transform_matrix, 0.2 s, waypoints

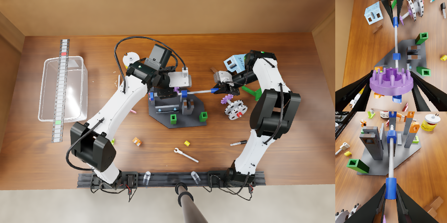R 379 -200 104, -8 70 -71, 100 9 -3, 20. L 363 -10 193, 22 -48 -85, -97 -6 -22, 72. Camera 29 18 894, 30 0 -95, -1 -100 -1
right matrix: -0.044 0.996 -0.081 0.379 0.711 0.088 0.698 -0.200 0.702 -0.026 -0.712 0.104; gripper: 0.020
left matrix: -0.051 -0.974 0.220 0.363 -0.876 -0.062 -0.479 -0.010 0.480 -0.217 -0.850 0.193; gripper: 0.072

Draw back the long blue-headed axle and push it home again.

right matrix: -0.048 0.998 -0.051 0.379 0.777 0.069 0.625 -0.232 0.627 -0.010 -0.779 0.099; gripper: 0.015
left matrix: -0.051 -0.974 0.220 0.363 -0.876 -0.062 -0.478 -0.010 0.479 -0.217 -0.851 0.193; gripper: 0.031
